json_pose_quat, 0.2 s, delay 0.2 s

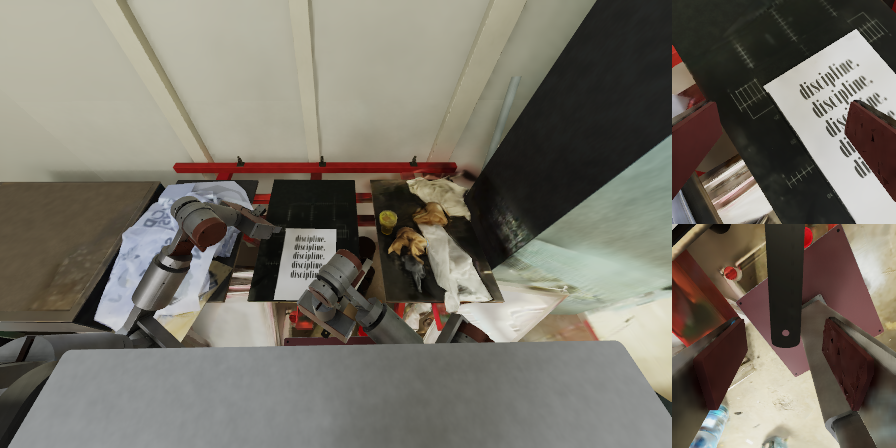R 217 31 49, 0 0 -100, -56 -83 0, 46. L 522 229 161, 46 -33 -83, -58 -81 0, 74. Base. Head 0 54. Camera 64 4 795, 58 0 -81, -1 -100 -1
{"right": {"position": [0.217, 0.031, 0.049], "rotation": [0.002, -0.957, 0.291, 0.001], "gripper": 0.046}, "left": {"position": [0.522, 0.229, 0.161], "rotation": [0.090, 0.910, -0.291, 0.281], "gripper": 0.074}, "base": [0.000, 0.000, 0.000], "head": [0.000, 0.949]}

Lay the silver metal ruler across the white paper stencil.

{"right": {"position": [0.222, 0.030, 0.013], "rotation": [0.003, -0.957, 0.290, -0.002]}, "left": {"gripper": 0.075}, "head": [0.000, 0.948]}
